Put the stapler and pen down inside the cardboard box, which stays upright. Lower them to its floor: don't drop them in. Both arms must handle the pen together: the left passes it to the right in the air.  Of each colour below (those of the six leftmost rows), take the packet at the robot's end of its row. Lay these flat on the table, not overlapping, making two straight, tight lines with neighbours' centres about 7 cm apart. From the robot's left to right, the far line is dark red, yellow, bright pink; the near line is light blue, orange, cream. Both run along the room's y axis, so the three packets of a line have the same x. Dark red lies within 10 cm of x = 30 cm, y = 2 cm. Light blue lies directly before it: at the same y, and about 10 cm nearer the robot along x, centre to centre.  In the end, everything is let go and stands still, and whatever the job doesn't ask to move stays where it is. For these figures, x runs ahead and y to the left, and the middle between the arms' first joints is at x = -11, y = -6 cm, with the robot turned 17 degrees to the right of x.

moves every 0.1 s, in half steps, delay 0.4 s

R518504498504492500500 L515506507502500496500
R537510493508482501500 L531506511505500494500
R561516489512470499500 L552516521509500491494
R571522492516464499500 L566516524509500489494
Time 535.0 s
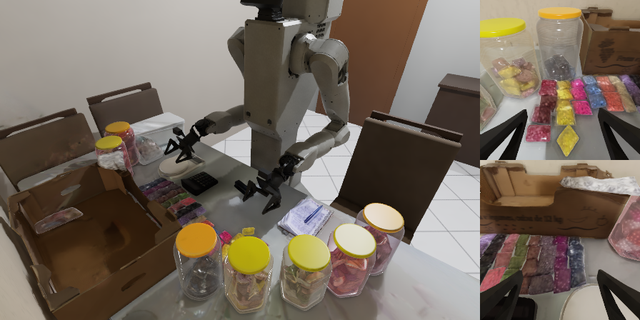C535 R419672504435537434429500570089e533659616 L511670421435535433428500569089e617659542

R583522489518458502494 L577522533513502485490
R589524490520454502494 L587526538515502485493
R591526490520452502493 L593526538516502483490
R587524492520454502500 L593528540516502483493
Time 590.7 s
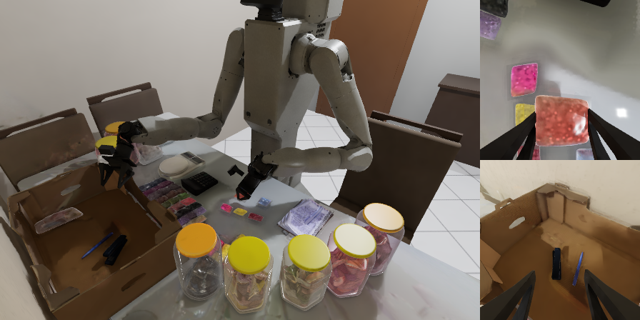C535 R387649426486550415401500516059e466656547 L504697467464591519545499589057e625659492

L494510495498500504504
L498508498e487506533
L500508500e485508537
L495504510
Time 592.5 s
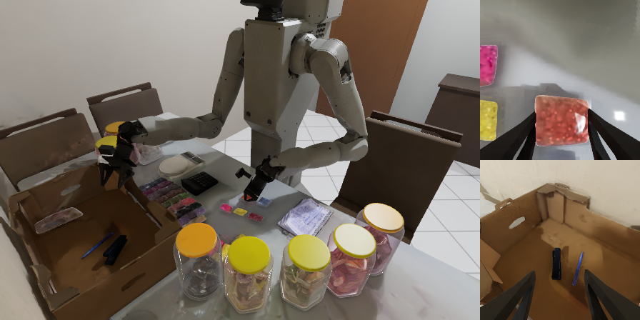C535 R387649426486550415401500516059e466656547 L509706474462591519544499590057e627660510

L472440479500504500500e462516479
L443442459498506502500
L407462438497512506500
L392486422500516504500
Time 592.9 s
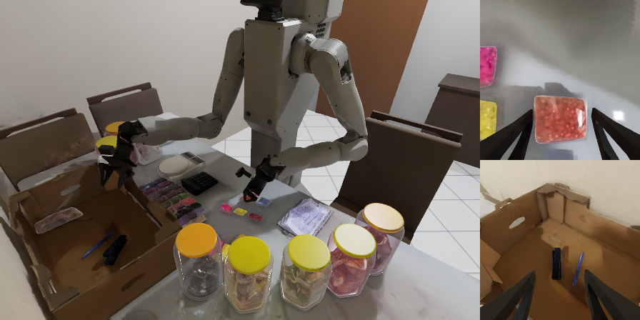C535 R387649426486550415401500516059e466656547 L510702475464591521545497589072e625661508

L385502418500520502504e380516397
L371500414502522504504e369508388
L358498405502524504505e360498379
L348498396502524504500e349486372
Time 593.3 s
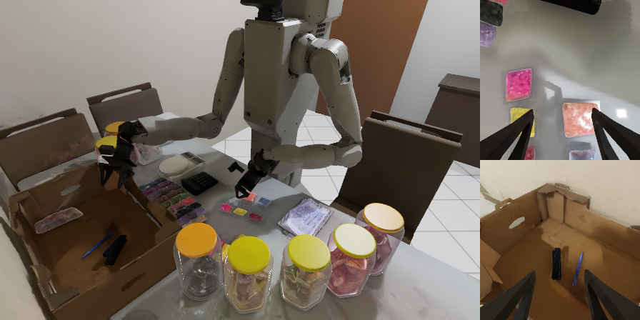C535 R387649426486550415401500516059e466656547 L498695465463590522550499586072e614664499

L350502397502524504500e350478377
L352506399502524504500e352470383
L367506408500522504500e367466396
L385506418500518504500e383464412
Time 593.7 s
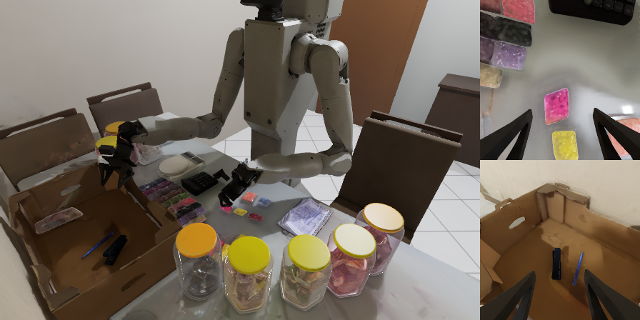C535 R387649426486550415401500516059e466656547 L484696457465590527558499582077e600665487

L409504436500514504500e410468430
L434500452500510502500e436474448
L468496473
L493498493
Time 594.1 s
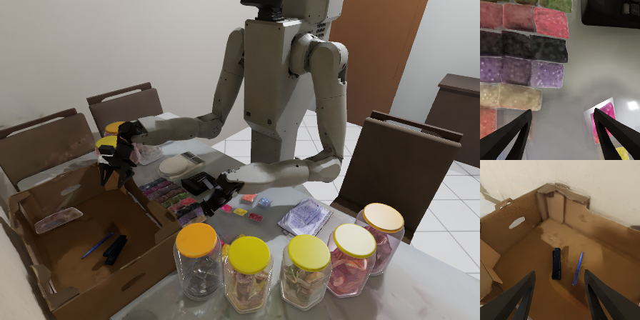C535 R387649426486550415401500516059e466656547 L466699445467589532567498574077e583662472

L502504504
L502504504
hold
hold
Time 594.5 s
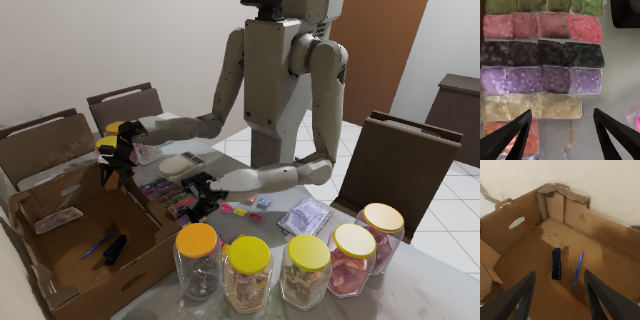C535 R387649426486550415401500516059e466656547 L458698438467588533570499571077e574659465

hold
L500510502500498500500
L500518500500496500500
L500522500
L500524500
L498522500e506498495
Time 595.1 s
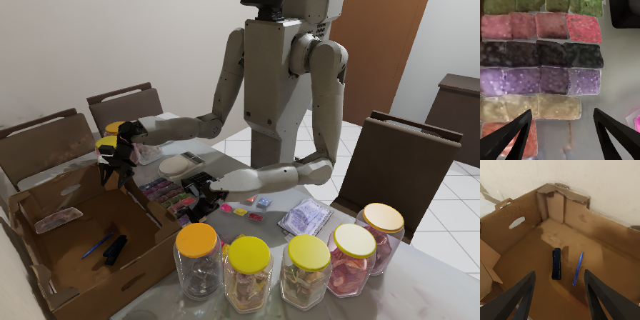C535 R387649426486550415401500516059e466656547 L458699438467588533570499571077e574659465

L498520500e507498493
L502520498
L505522490
L505518490498496498464
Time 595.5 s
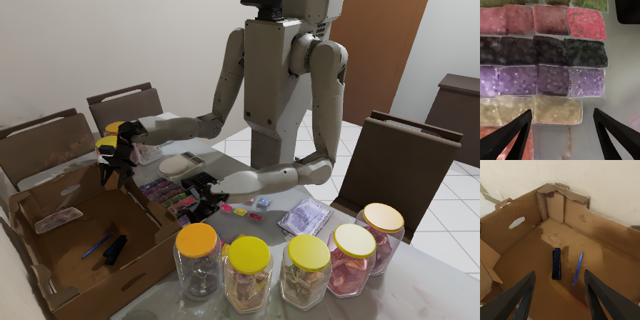C535 R387649426486550415401500516059e466656547 L457703439466588533569499572077e574660466

L505516492498496498464
L508514499500498496477
L510514501
L510514501
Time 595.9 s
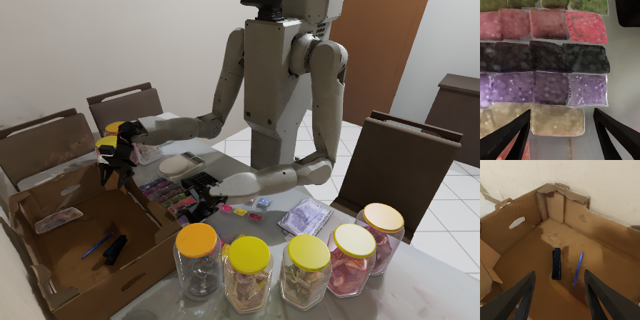C535 R387649426486550415401500516059e466656547 L455705440464587534570501572065e574660466

L510514501
L508512501
L508510501
L508510501
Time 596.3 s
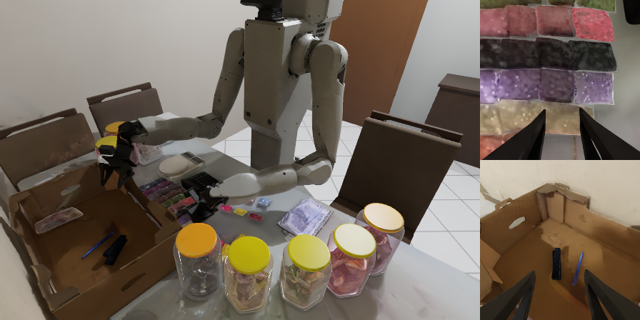C535 R387649426486550415401500516059e466656547 L456705439464587533569501572040e574660466

L508510501
L515508509
L523504518
L523492518
L515478509
L502470500498500500540
L490464495498500502540
L488470495498500504525e500492480
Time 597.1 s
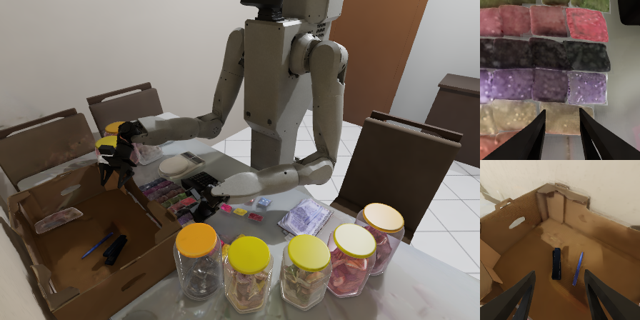C535 R387649426486550415401500516059e466656547 L458705442465587534569499572040e576660467

L491478493498500504506e502492482
L493482487
L493486489
L491484493
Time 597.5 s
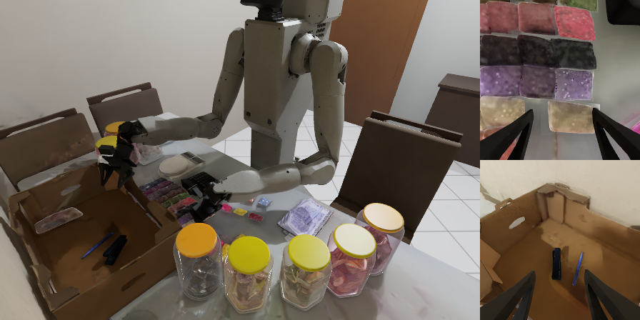C535 R387649426486550415401500516059e466656547 L460704443468588534569497572076e577660467

L491484493
L493488493
L496492496
hold
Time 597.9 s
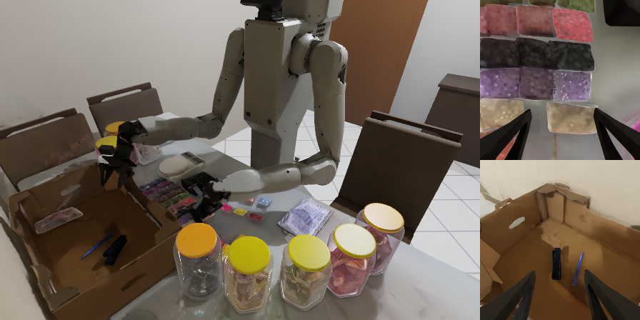C535 R387649426486550415401500516059e466656547 L460703443468589534569497572078e578660465

hold
hold
hold
L518496504500498500509
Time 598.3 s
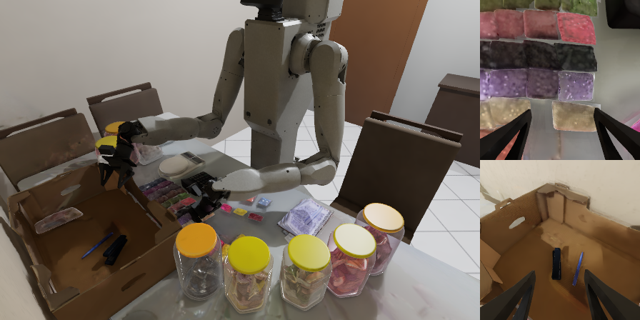C535 R387649426486550415401500516059e466656547 L459702442467588533569499572078e578659465

L534492507500494500509
L537502509500494500508
L531520511
L515524507
L505524506e508498499
L502524504e504498496
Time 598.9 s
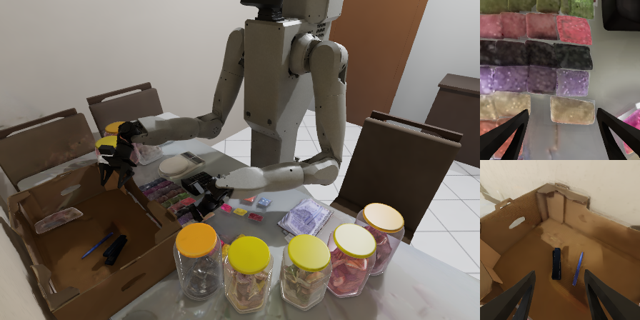C535 R387649426486550415401500516059e466656547 L462699442465588532567500574086e581660465

L504522498
L502522498
L500522500
L500516502502500500460
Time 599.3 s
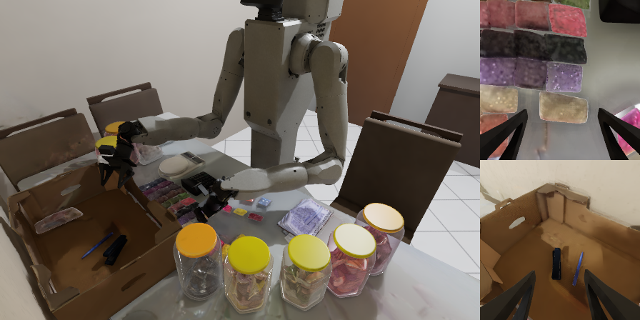C535 R387649426486550415401500516059e466656547 L465703444465588532566499575088e585660467

L500508502502500500460
L501504506502502498467
L501504508500502498486
L500504504500502500486
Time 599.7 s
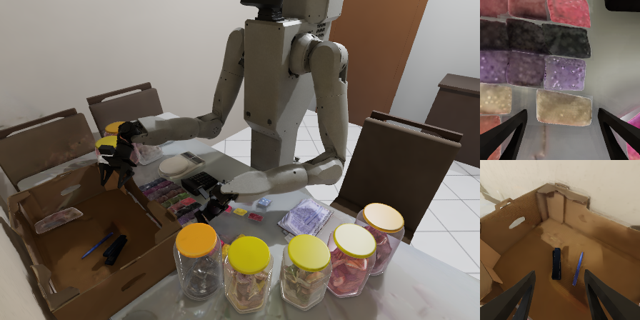C535 R387649426486550415401500516059e466656547 L465706443465588531566500575082e585660466

L500502504500500500486
hold
hold
hold
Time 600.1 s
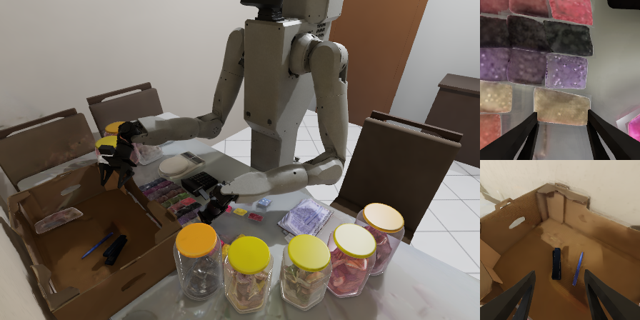C535 R387649426486550415401500516059e466656547 L465707442465588531566500575057e585660466

L502476504500498500490
L504452504500494500490
L522432524500490500490
L539426538500486500490
L571458564500486500490
L591494588498486500490
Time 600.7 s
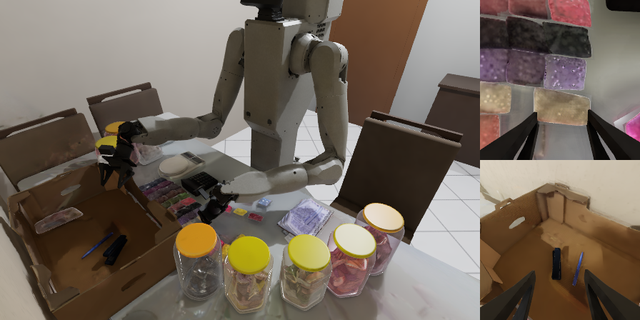C535 R387649426486550415401500516059e466656547 L465704445465588532565498576057e587660467

L601514603500484498490e613512586
L605512612502484496490e614508602
L596508601500484498490e603504607
L590504596500484500490e595500611
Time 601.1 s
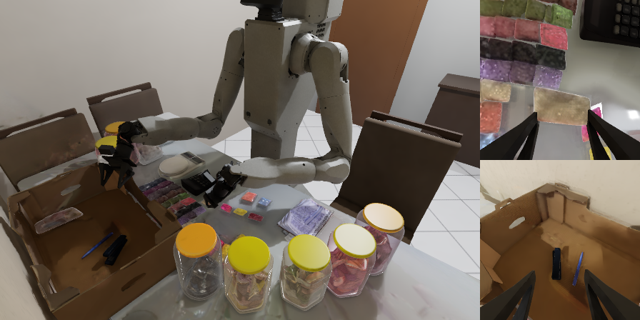C535 R387649426486550415401500516059e466656547 L474692454460588527557501582057e597661473

L575518579500488500490e577498607
L562532568500490498490e561498604
L542538552502494498490e537500588
L521536534e516502566
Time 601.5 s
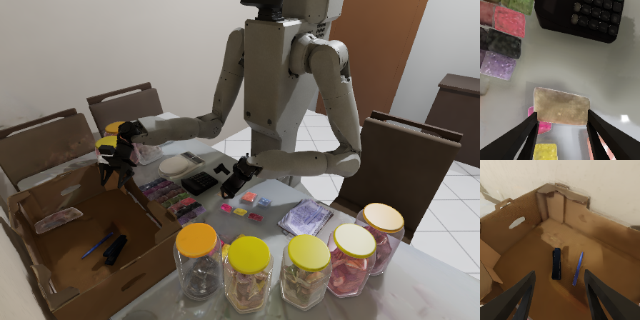C535 R387649426486550415401500516059e466656547 L488695469460588525551499586057e612663487

L505526510
L501520494
L500516496
L502516498e491504533
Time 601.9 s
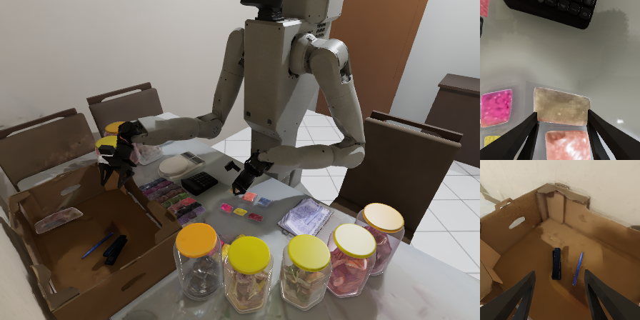C535 R387649426486550415401500516059e466656547 L497700479460589524548498588057e620662500

L502512500500500502504e489506539
L497508506
L497504510
hold
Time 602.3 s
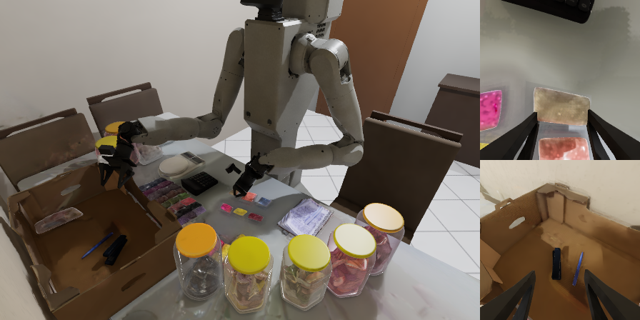C535 R387649426486550415401500516059e466656547 L497704478460589522547499588057e620663506

hold
L500500496
L500500496
hold
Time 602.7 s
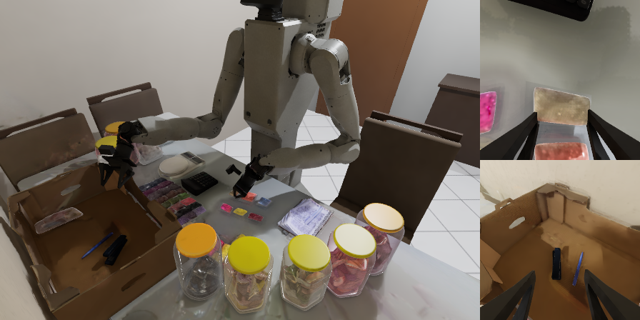C535 R387649426486550415401500516059e466656547 L497705480459588523547499588057e619663510

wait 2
L500500500500500500517
L500500500500500500517
L500476500502500502512
L500452500502500504500e495502514
L515428487505502510500e507498515
L524412478507502515500
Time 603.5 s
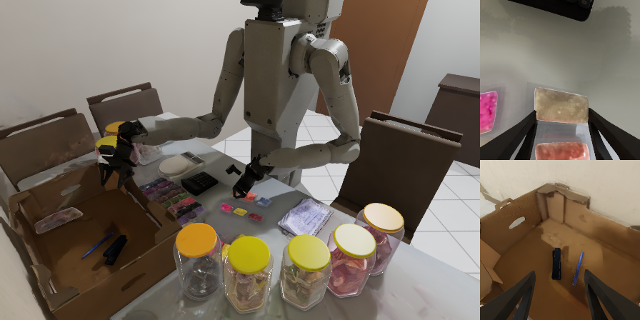C535 R387649426486550415401500516059e466656547 L497705480459588523547499588066e619663510

L553422466511504515500
L575436444509504515500
L580454439505500512500
L570464458505502510500
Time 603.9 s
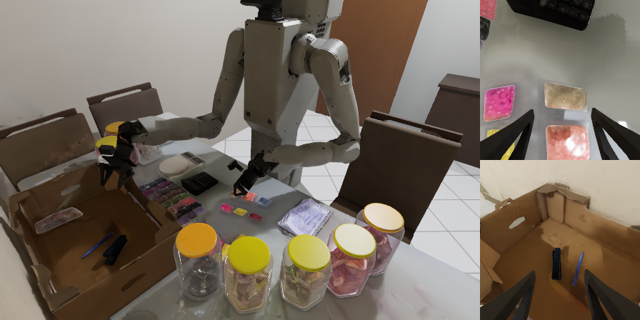C535 R387649426486550415401500516059e466656547 L499693476453584526547499588072e621662510

L552472478507504507500e548476482
L538476481506504505500e542478476
L528486482502502502500
L522488482
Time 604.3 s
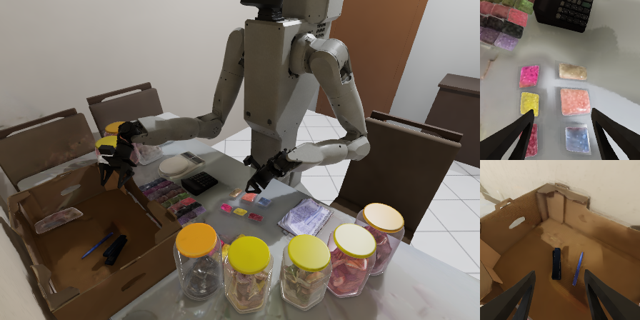C535 R387649426486550415401500516059e466656547 L514682463445578530548500588072e630659508

L508494499e515492493
L503498508e513494493
hold
hold
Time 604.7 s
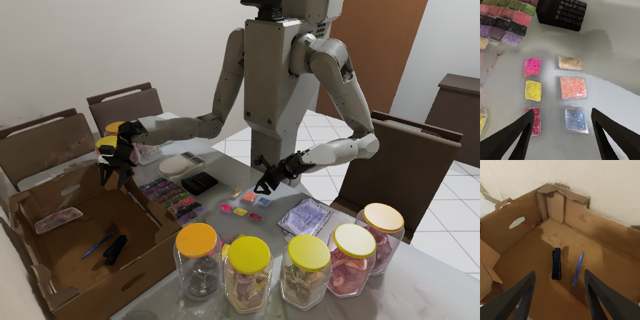C535 R387649426486550415401500516059e466656547 L519678459443575532549499587072e635656506

hold
hold
hold
hold
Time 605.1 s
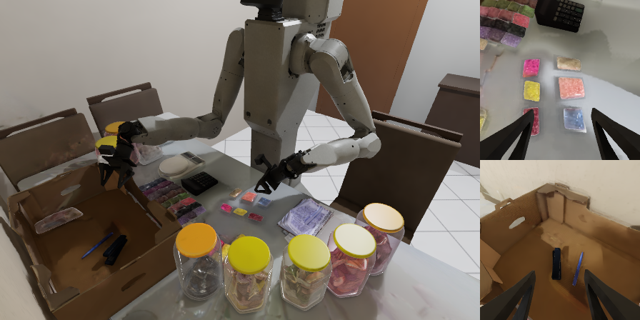C535 R387649426486550415401500516059e466656547 L519677460443575534550499587072e637655505

hold
hold
hold
hold
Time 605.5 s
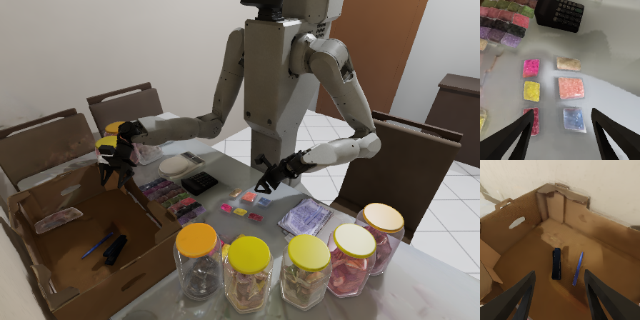C535 R387649426486550415401500516059e466656547 L519677461443575534550499587072e637655505

hold
hold
hold
hold
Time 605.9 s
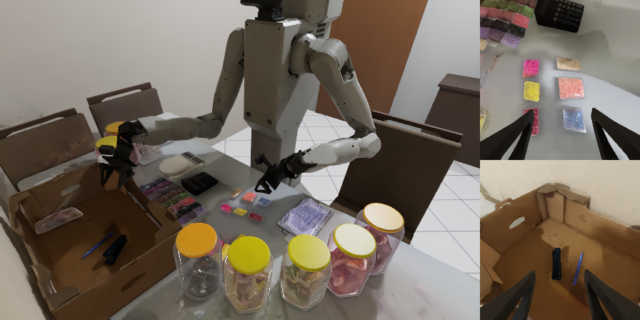C535 R387649426486550415401500516059e466656547 L519677461443575534550499587072e637655506

done
